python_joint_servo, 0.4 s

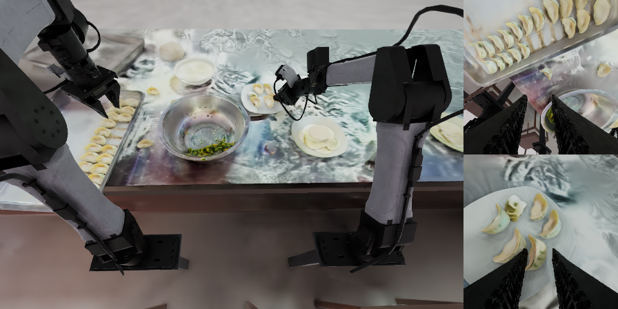R joints 5 132 93 -12 -28 -42, 556 -154 30, 51 51 -70, 79 -59 15, 39. L joints 14 105 102 -88 0 -47, 324 366 177, -1 0 -100, 88 -48 -1, 39. Camera -59 51 541, 54 -2 -84, -2 -100 1
right.servo_j([0.084, 2.309, 1.623, -0.214, -0.485, -0.740])
right.gripper.move(0.039)
left.servo_j([0.250, 1.838, 1.788, -1.527, -0.002, -0.824])
left.gripper.move(0.039)

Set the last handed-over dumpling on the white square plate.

right.servo_j([0.065, 2.167, 1.722, -0.469, -0.495, -0.760])
right.gripper.move(0.040)
left.gripper.move(0.040)
